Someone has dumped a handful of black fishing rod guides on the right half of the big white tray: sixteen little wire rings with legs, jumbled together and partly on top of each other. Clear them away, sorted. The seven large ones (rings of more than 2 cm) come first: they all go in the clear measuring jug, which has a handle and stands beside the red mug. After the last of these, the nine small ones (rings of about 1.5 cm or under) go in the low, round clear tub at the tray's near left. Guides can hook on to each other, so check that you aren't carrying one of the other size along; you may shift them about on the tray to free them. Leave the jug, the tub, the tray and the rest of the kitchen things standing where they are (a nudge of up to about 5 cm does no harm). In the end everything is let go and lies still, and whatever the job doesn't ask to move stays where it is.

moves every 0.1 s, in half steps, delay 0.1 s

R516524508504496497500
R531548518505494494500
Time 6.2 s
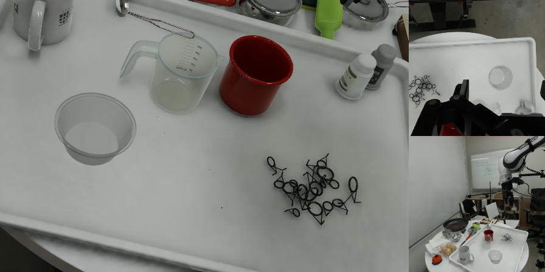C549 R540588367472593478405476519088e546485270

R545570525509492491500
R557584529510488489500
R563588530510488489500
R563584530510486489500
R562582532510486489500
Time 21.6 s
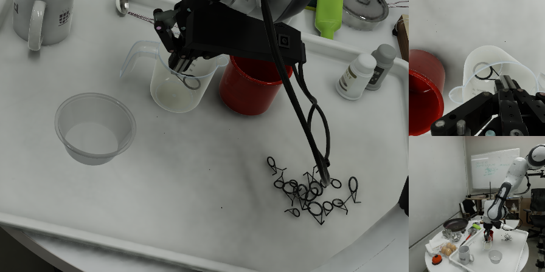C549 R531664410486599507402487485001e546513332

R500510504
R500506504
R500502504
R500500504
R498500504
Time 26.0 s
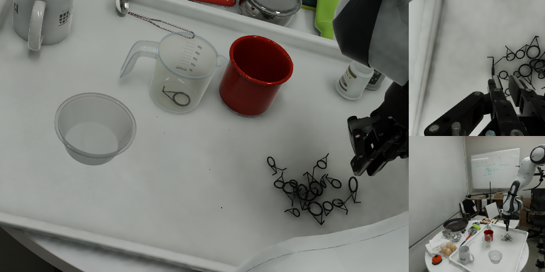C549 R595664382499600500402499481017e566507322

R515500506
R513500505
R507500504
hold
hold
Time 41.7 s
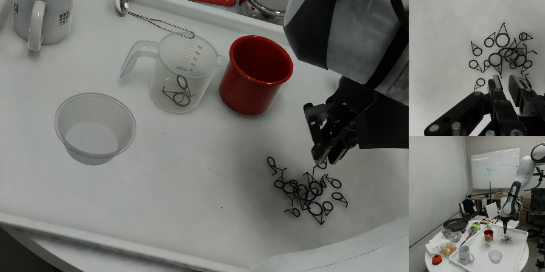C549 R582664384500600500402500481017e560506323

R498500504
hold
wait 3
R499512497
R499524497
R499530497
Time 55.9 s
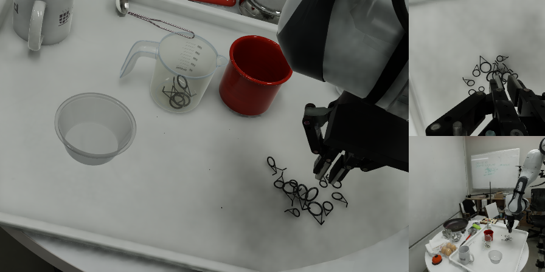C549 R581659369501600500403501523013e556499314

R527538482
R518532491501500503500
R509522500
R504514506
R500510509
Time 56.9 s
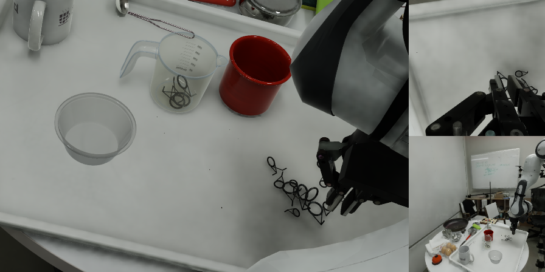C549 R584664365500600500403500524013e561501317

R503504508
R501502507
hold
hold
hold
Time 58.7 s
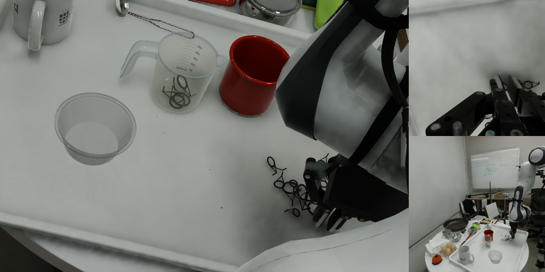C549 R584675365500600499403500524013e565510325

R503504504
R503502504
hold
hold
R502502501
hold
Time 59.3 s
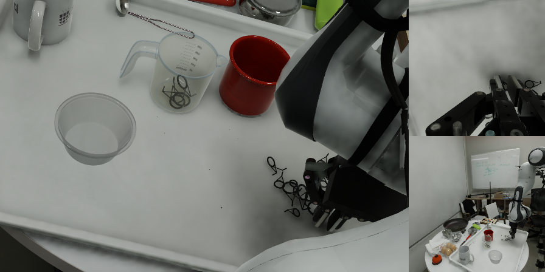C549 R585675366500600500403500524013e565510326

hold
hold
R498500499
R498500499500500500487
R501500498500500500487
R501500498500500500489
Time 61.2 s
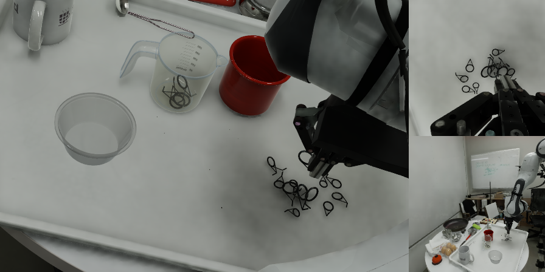C549 R576661375500600503402499522001e556501318

R471480512494504499499
R476480512494504499499
R479480510494504499499
R481480506494504499499
R482482504494504499499
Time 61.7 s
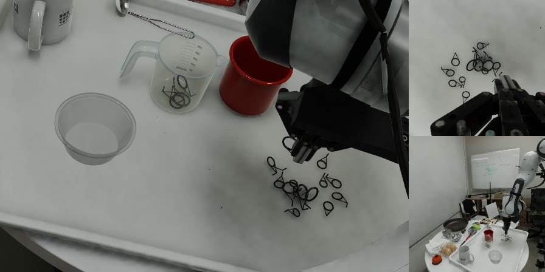C549 R571660379500600503402499522001e553501318

R483482503494504499499
R482482504494504499499
R487482500494504499499
R490484497494502499499
R495484493494502499499
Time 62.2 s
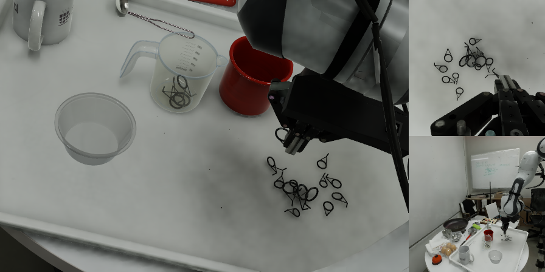C549 R568659381499600503403499522001e552501318

R496486491494502499499
R496486491494502499499
R496486491494502499499
R496486494495502497499
R497488496
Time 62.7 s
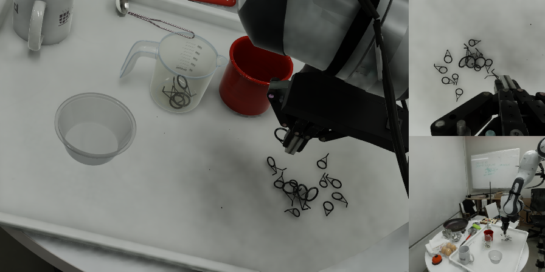C549 R568658381500600501403500523001e551501318

R497492496
hold
R502502496
R502504496
R502504496
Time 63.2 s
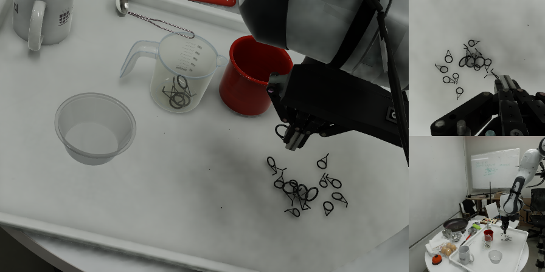C549 R568657380501600500403501523001e550500317

R499504497
R499504497
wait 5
R483478516500506500499
R464454531497514501499
R438428551495520502499
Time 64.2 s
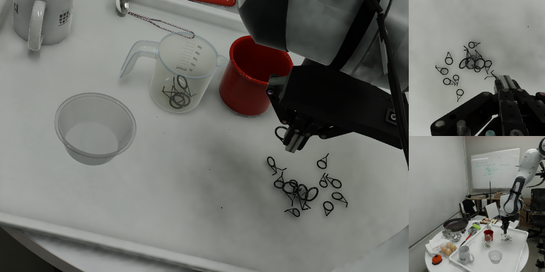C549 R566656381501600499403501526001e549499316

R421410567494524504499
R417416570494524504499
R422432565495522502499
R431452559495522502499
R434472558493520501499
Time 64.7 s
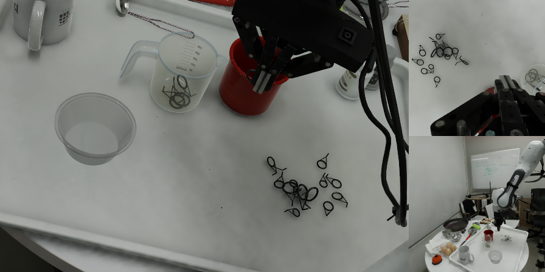C549 R552644391499600497407500538001e545496312

R435486561492520503499
R433496565492520503499
R429512569492520503499
R423524571493520505499
R431528561493518505499
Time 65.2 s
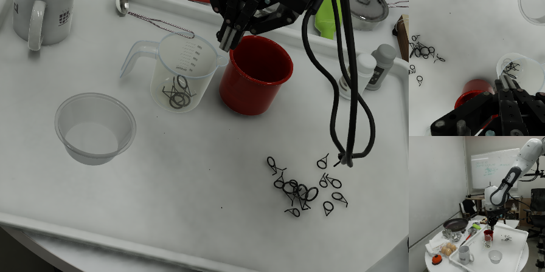C549 R539640402498600495413501549001e541499316

R444554548492518507499
R458574537492520507499
R474590525493518505499
R482594518495514506499
R486574518499508506499
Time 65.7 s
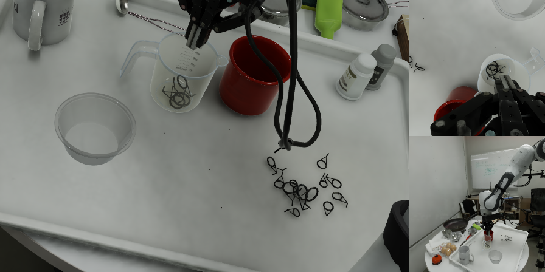C549 R534651406497600491418503557001e537506324

R486562518502506505499
R488552519502504505499
R488544519504504506499
R488538519504504506499
R489534517504502506499
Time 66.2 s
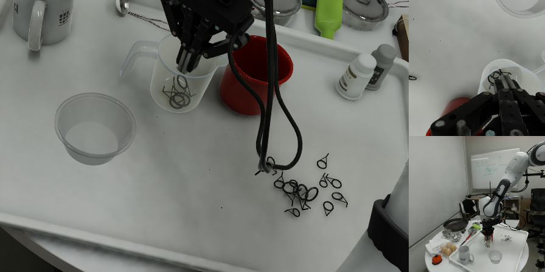C549 R533660406497599490419503558001e536511329

R489530517504502506499
R489530517504502506499
R490530515503502508499
R490530515503502508499
R492528516503502508499
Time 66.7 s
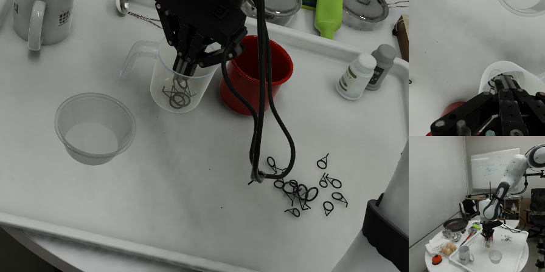C549 R533663405497599490419504558001e536514331

R492522516504502506499
R492518516504502506499
R491512518504502506499
R489510517503502508499
R490510515503502508499
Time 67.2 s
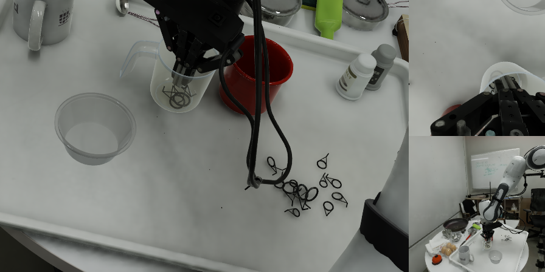C549 R533665406497599490419504559001e536515333

R490510515503500508499
R494510512
R497508510
R499504506
hold
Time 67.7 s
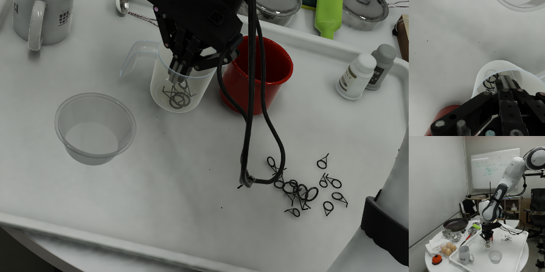C549 R532666408494599491419500559001e537516333

hold
hold
hold
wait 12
R501498498499500497514
R500498496499500497506
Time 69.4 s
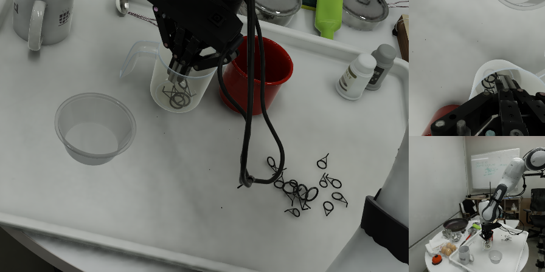C549 R532666408494599491419500559002e537516334

R500498496499500497505
R500500496
R502500496
R503500495
R503500495
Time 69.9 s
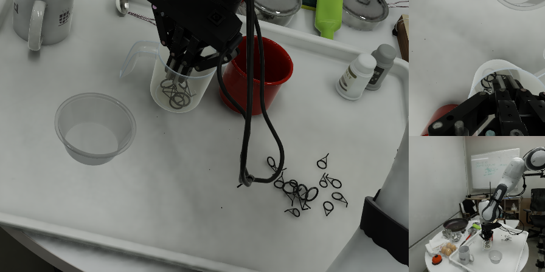C549 R532666408494599492419500558008e536516334

R503500495
hold
hold
hold
hold
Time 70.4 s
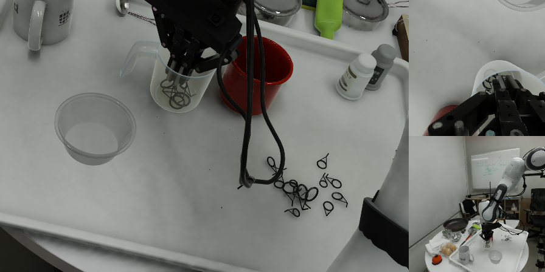C549 R532666408495599491419501559008e536516333

R500476500
R500456500
R501416498500506500511
R501384494500510500511
R537386467501516498508
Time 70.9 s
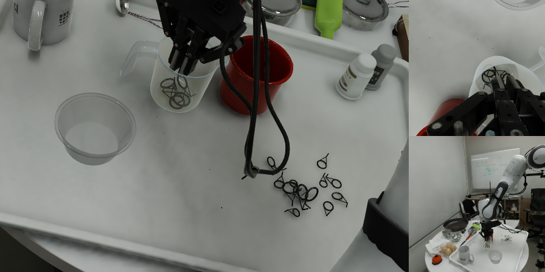C549 R533658409495600493420501561019e537511329

R573402441503522499500
R610448413504524497500
R633486395502526496500
R640518394505528496500
R641536399506526496500
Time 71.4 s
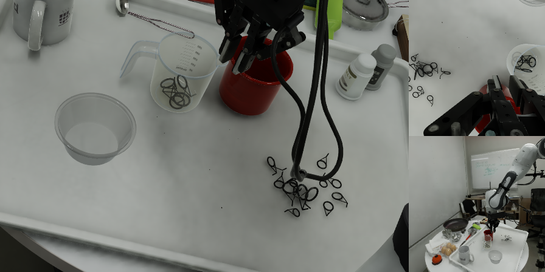C549 R551648396497600494431502572018e542501319

R634550409509526496500
R625560418508524497500
R603560436508520497500
R585560452508516497500
R564554472507510499500
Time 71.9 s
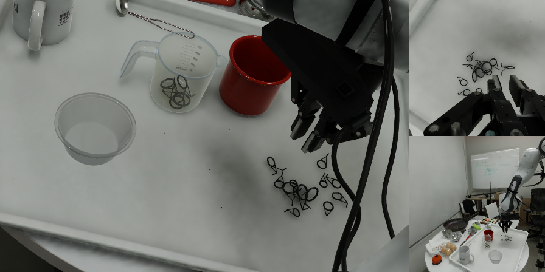C549 R572656380499600496444503583018e548500317

R548550486507506499500
R535542498504504500500
R528536503
R518528509
R513522514
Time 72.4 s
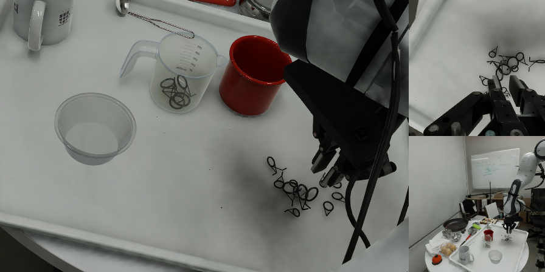C549 R580662374501600497449503586018e552502320

R510516516
R509514518506498501500
R509514518506498501500
R509514518
R509514514
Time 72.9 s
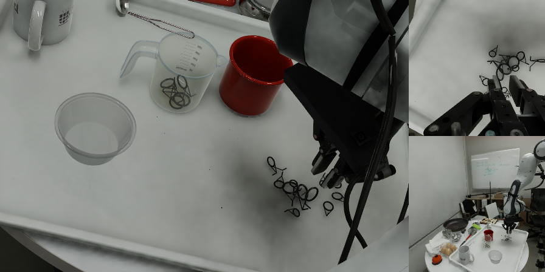C549 R580663374500600499449501586018e552503321

R508510511
R504506509
R501502507
R498500504
hold
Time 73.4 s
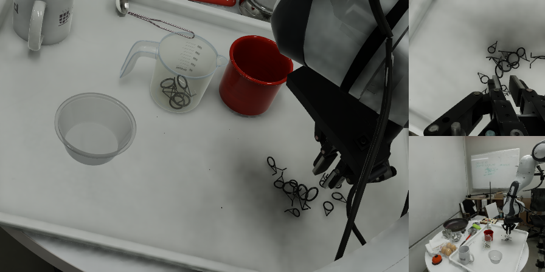C549 R582665376500600500448500585018e553505323

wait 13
R499512497
R499522497
R500530500
R500528500
R501530503
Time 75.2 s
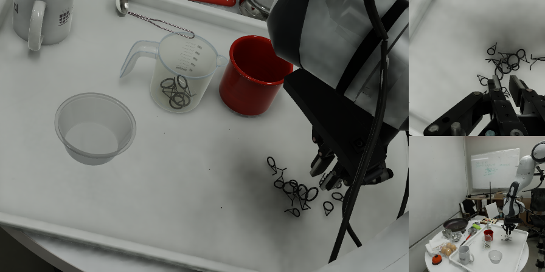C549 R581666375500600500448500586018e554506324

R502530505
R503530508
R504526509
R503526511
R505526512
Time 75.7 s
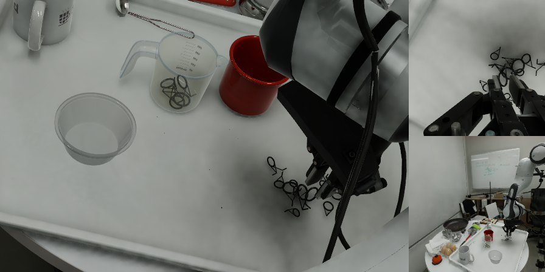C549 R581669374501600499448501586018e554508326

R504526513
R504524513
R503520513
R503516513
R503514513
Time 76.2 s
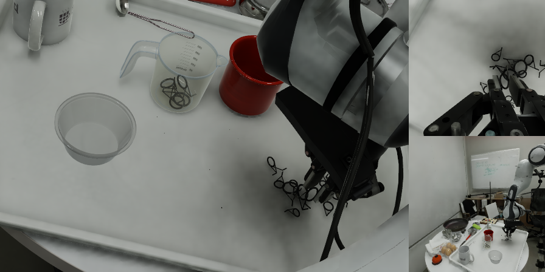C549 R581671374501600499448501586018e555509327

R503512513
R503512513
R503512511
R504510506
R501506503
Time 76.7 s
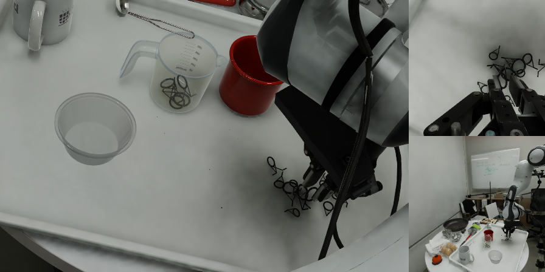C549 R581673376500600500448500585018e556510328

hold
hold
R498496499
R498496499
R498496499
R498496499
R498496499
R498496499
R498496499
R498496499
R498496499
R498496499
R498496499
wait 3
R500500496
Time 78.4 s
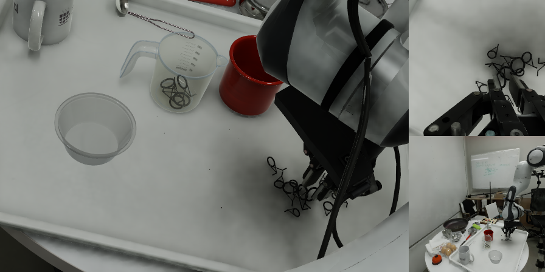C549 R581673376500600500448500585018e556511329

R498500495
R498500495498500499482
R499498497498500499482
R501498498500500500485
R501498498500500500494
hold
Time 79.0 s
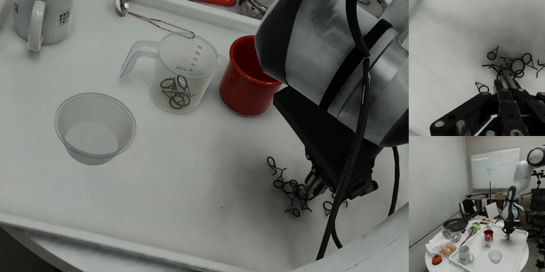C549 R581673376500600500448500585003e556511329

hold
hold
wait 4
R502476501
R502452501
R487420516
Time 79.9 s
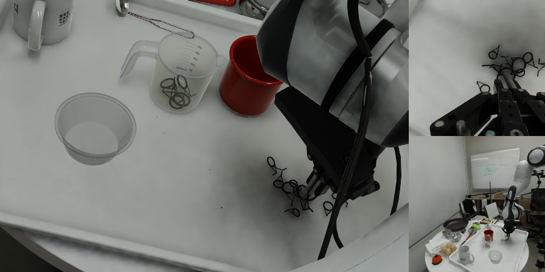C549 R582671376501600500448500585003e554509327

R471396530
R459410540
R457438536
R466468527
R478490520
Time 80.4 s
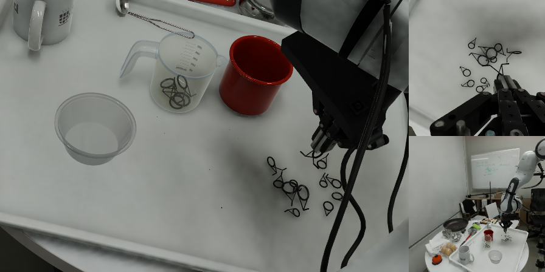C549 R576657383499600502447498585003e549502320

R488500519494502499497
R492500520495502497498
R494500521
R494500521
R493502523
